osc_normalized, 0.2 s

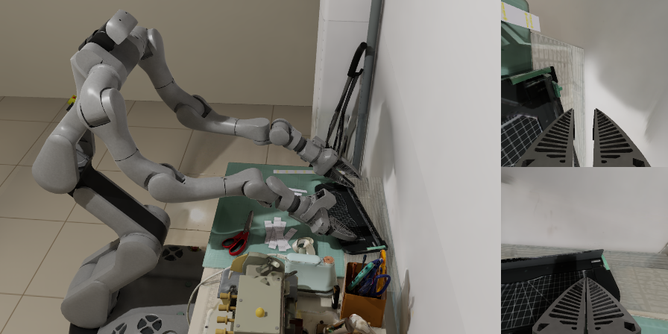R 760 -130 31, 81 10 -58, 13 -99 0, 0. L 777 122 81, 83 0 -56, 56 -1 83, 34. Camera 571 -1553 1266, -9 82 -56, 99 10 0

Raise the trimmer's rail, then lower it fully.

[0.000, 0.000, 0.000, 0.000, 0.000, 0.000, 1.00, -0.016, -0.003, -0.051, 0.000, 0.000, 0.000, 0.43]
